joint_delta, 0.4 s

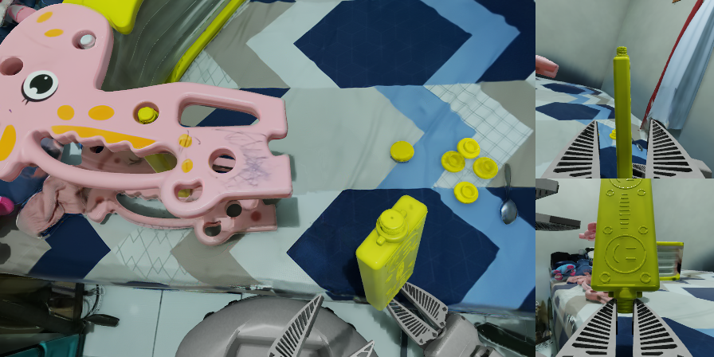R joints -71 -34 -6 -65 43 45 64, 391 -199 123, 63 78 0, 78 -63 0, 24. L joints 105 7 20 -135 -7 -3 -20, 339 -75 288, 79 -62 0, -58 -74 34, 78. Camera 396 16 791, 29 5 -96, 7 -100 -3

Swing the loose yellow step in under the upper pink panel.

R499488481499511510490476 L500499502502500500500502
